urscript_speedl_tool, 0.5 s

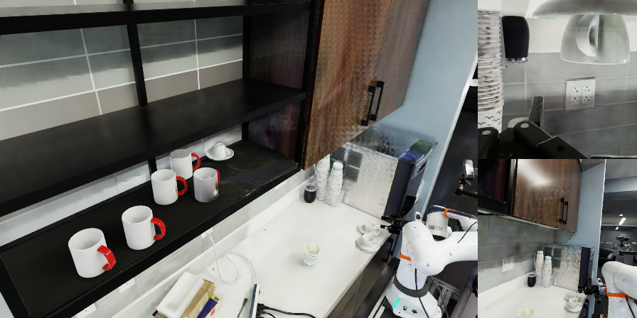R 845 1220 1462, -90 12 42, -42 1 -91, 83. Camera 1307, 0 48 88, 100 0 0

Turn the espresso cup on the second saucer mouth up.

speedl(in_tool([0.000, 0.001, 0.000, 0.01, -0.01, 0.00]), a=5)
rq_move(18)
